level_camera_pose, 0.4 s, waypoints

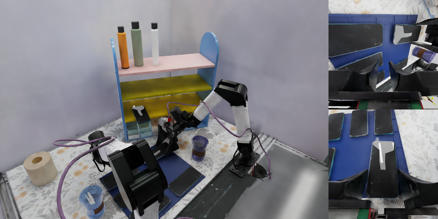R -15 706 732, -74 35 -58, -60 4 80, 74. L -147 655 572, 20 78 59, 62 -57 53, 26. Camera 750, 0 54 84, 100 0 0
R496677433426535442440504580074 L463664393520578559562443553026

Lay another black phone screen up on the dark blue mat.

R496677432430528435432502574050 L463665397525570567554433551026
